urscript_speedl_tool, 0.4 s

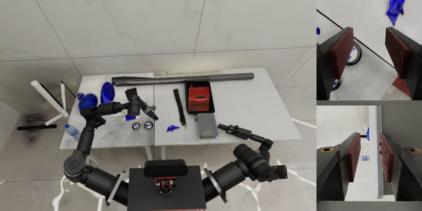R 463 1203 590, -92 0 38, 0 100 0, 23. L -55 1078 614, 27 94 21, 61 0 -79, 39. Camera 1289, -2 83 55, 100 3 0

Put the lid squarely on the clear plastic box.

speedl(in_tool([0.000, -0.021, -0.013, 0.00, 0.00, -0.01]), a=5) # right
rq_move(152) # right
speedl(in_tool([0.000, 0.000, 0.000, 0.00, 0.00, 0.00]), a=5) # left
rq_move(136) # left
